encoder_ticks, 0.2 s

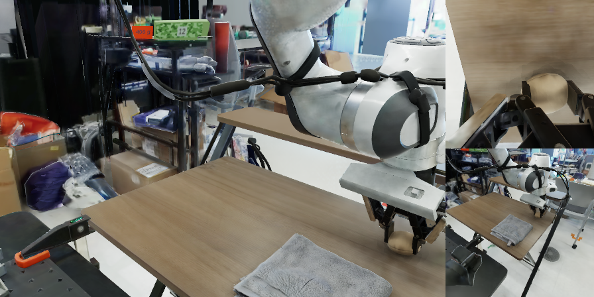R joints -18 67 7 -71 -8 151 -9, 764 -161 23, 21 -1 -98, 1 100 -1, 43. Camera 149 -350 400, 66 67 -35, 71 -70 0
1848,2816,2124,1242,1957,3765,1950,43

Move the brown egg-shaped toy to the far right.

1848,2841,2133,1295,1959,3729,1938,3
